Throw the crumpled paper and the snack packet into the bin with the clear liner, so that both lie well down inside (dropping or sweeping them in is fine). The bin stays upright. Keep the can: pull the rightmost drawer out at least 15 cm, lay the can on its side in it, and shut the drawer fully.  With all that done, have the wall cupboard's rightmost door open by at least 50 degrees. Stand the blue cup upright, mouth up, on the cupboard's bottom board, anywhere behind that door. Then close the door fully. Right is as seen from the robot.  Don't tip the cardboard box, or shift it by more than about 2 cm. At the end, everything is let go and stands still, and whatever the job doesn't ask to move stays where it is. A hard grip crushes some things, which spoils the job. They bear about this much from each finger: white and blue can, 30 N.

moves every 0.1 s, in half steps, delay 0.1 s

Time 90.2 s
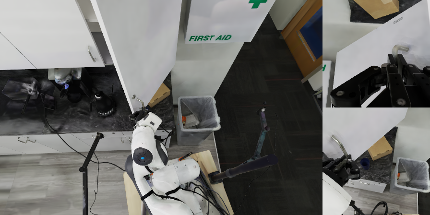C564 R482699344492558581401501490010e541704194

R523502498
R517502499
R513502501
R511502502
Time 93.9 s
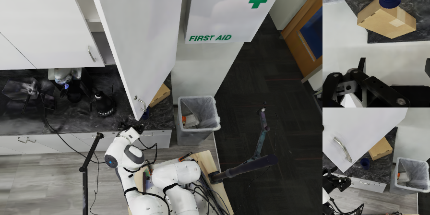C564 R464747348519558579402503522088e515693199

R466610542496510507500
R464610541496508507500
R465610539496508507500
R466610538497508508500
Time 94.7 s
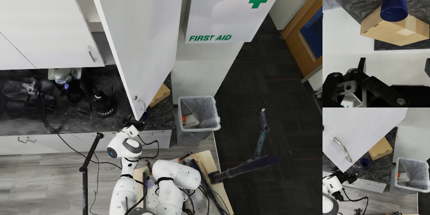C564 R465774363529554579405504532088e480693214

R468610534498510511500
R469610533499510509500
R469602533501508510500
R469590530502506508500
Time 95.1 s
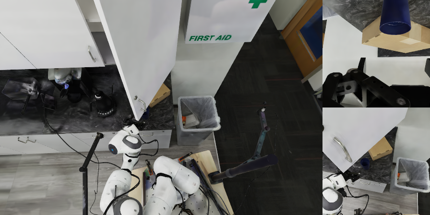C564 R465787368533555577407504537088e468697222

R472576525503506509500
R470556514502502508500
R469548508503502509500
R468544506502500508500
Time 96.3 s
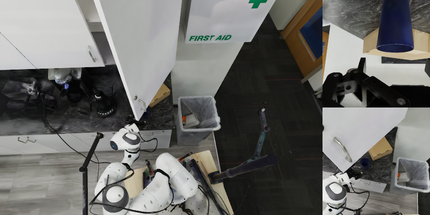C564 R466800375537553576409504542088e456708231

R468526494501498510500
R468524491501498510500
R469524489501498510500
R469524489500498512500
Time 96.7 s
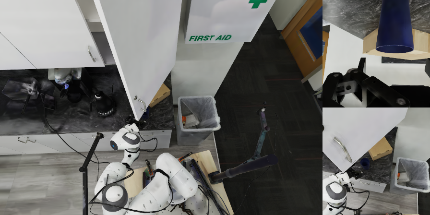C564 R465800376537553576409503542088e456709231

R475520491499498509500
R483512496
R493506500
hold
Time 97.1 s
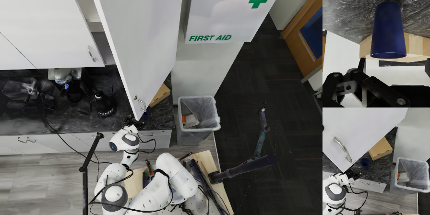C564 R462803375535554577409500541088e455709231

hold
hold
hold
hold
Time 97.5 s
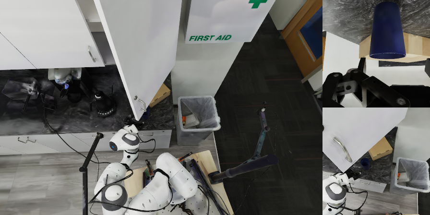C564 R462803375534554577409499541088e454710233

hold
R507512514
R516524531
R526536552
R531542567
R524530556
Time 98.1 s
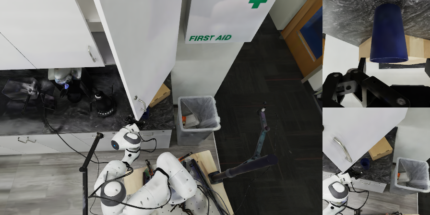C564 R465808381534555576409499542088e451712239

R519528552
R511526545
R506520532
R505518529
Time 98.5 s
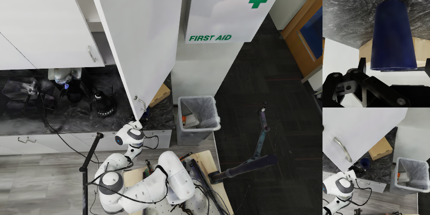C564 R468812386535555576409498542088e448716246

R506514528
R503510521
R503510521
R503508521
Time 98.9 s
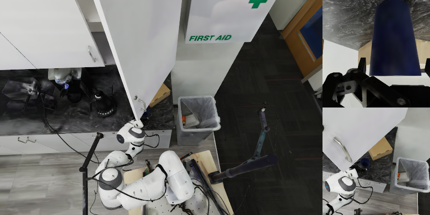C564 R469814389535555576409499542088e446718250

R503508521
R502506516
R502506516
R502506516
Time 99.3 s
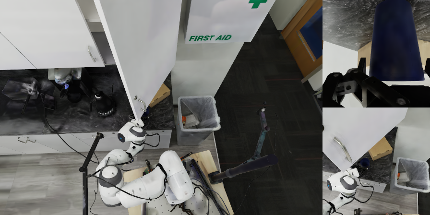C564 R470815392535555576409499542088e445720252

R501508517
R501506517
R499504513
R499500509
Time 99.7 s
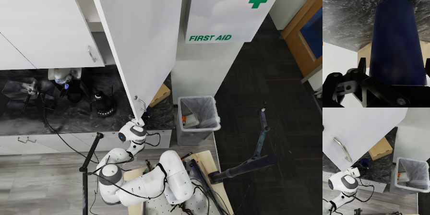C564 R471817393535555576409499542088e444721254

R497498505
R495498504
R496498502
R498498503
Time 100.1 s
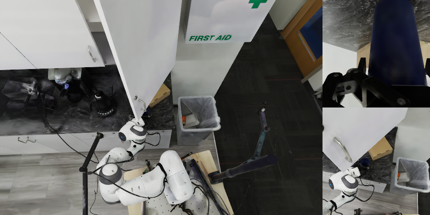C564 R470817394534555576409499542088e444722255

R499498502499498497460
R502498501499500497460
R502498501499500497460
R502496501501500498460
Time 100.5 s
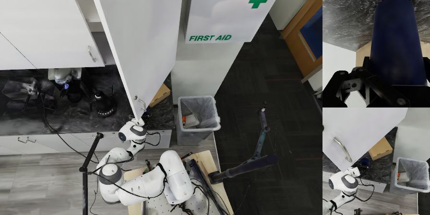C564 R470817394534555576409499541078e444722255

R502498501501500498460
R502498501500500500460
hold
hold
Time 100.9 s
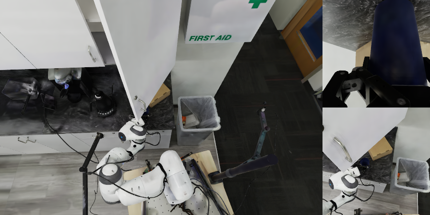C564 R470817394534555576409500541078e444722255

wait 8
R498476499
R498454499
R490414501
R484384499
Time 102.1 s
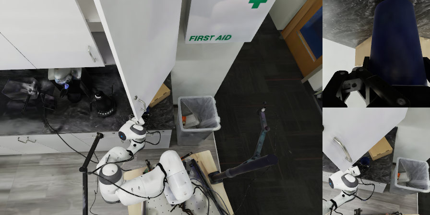C564 R470811397534553578409499541078e445719254

R469366499
R461364498491504499490
R452368500488504500490
R447372504487504501490
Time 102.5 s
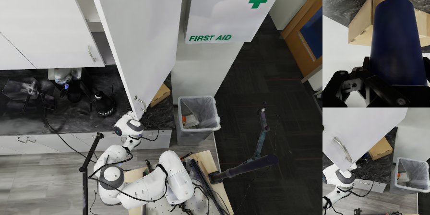C564 R465789401534550579409498540078e449709251

R446374510489502502490
R445374515489502502490
R446374518490502501490
R448374519488502500490
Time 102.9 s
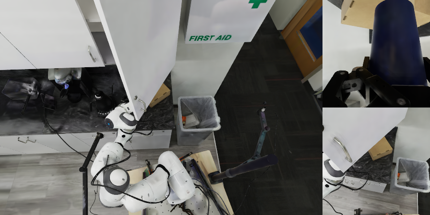C564 R457767405534551579409498541078e454697250

R449372517488502500490
R450370518488502500490
R455368519490502501490
R458366518490500501490
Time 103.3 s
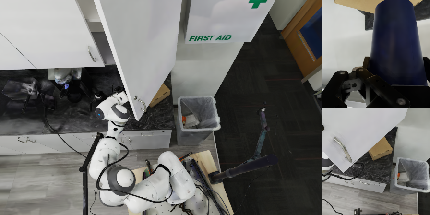C564 R450743411535550579409498542078e460689251

R460366517490500501490
R463366517488500500490
R466366516487500501490
R466364519487500501490
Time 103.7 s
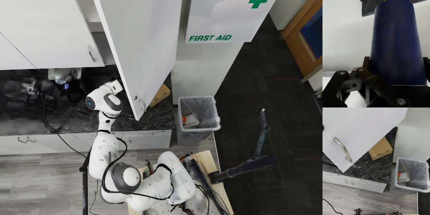C564 R446720415536551579409498542078e464683254

R471364527489498502490
R475364536490498501490
R480384549490498501490
R483404560490500501490
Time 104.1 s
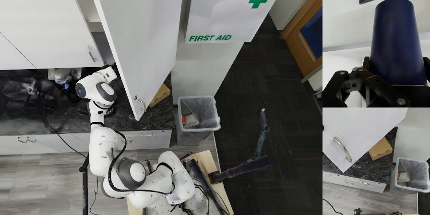C564 R445699421536551578409498542078e467679261

R485434571490500501490
R484458580490498501490e514490604
R485480586490498501490e510498606
R489492588490498501490
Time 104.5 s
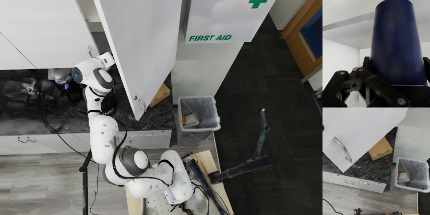C564 R446691434536551578410499543078e468678274

R489500588492498502490
R490506586492498502490
R488510585491498503490
R487512580491498503490
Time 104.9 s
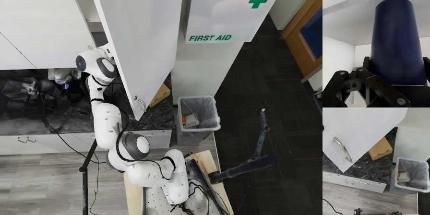C564 R448691446537551578410499543078e468680286

R481512559491496503490
R479518551492496502490
R474524540492498502490
R473526535493498503490
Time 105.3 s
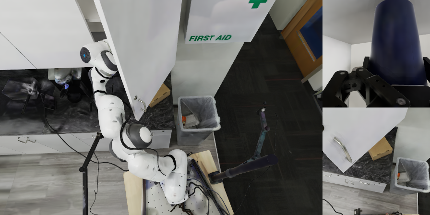C564 R450691456536552577410499543078e470683296

R472524525493498503490
R473528516493498503490
R473530509492496502490
R473530504492496505490
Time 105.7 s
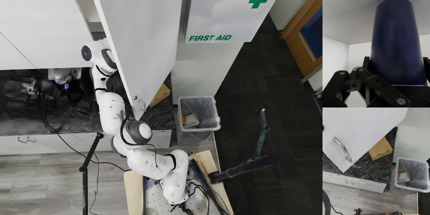C564 R450694460537551577410500543078e469686301

R475526503492496505490
R476526501492496505490
R477528499492496505490
R475530498494496506490
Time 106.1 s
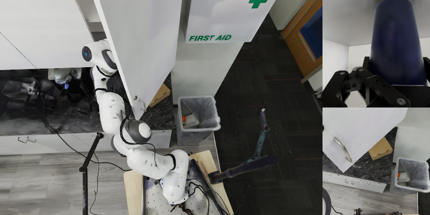C564 R450696460538551577410501544078e469687301

R475530498494496506490
R475528498494496506490
R478524498494496506490
R478520498495496508490
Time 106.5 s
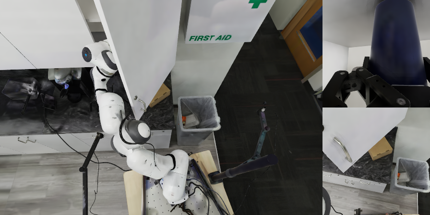C564 R449697460538551577410502544078e468688302

R478518498495496508490
R478518498495496508490
R478516498495496508490
R481514497494496506490
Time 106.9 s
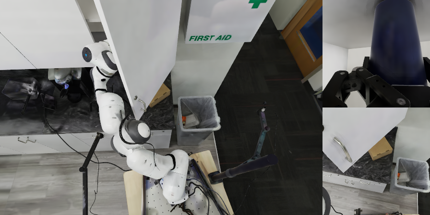C564 R448699460537553576410500543078e468688302

R487508499
R489508498
R494508498
R497508498
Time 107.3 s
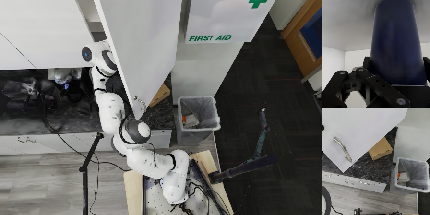C564 R447699460535554577409500542078e468688302

R499508497
R499508497
R500506496
R500506496
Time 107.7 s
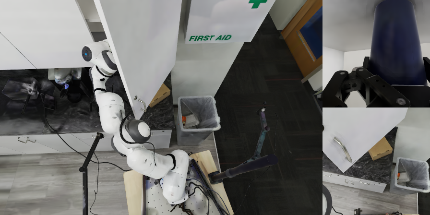C564 R447699461535554577409500542078e468688302

R500506496500502500514
R500506496500500500510
R500506496500500500510
R502502497500500500505
